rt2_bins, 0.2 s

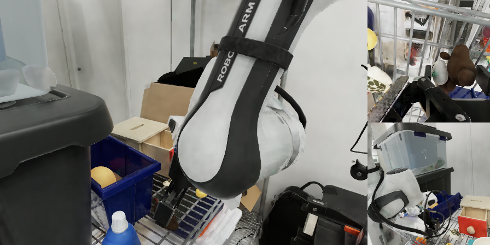R 607 40 26, 34 7 -94, -27 96 -3, 62. Camera 351 325 377, 57 -74 -35, -79 -61 2

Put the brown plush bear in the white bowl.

0 128 128 128 128 128 128 193
